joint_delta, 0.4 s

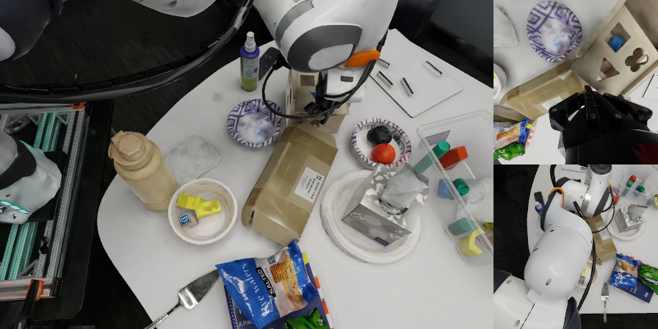R joints -9 39 19 -93 -15 131 73, 687 90 130, 1 1 -100, 84 54 1, 0. Camera 479 -322 739, 3 45 -89, 100 -7 0

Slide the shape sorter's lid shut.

R524518495532498478527501
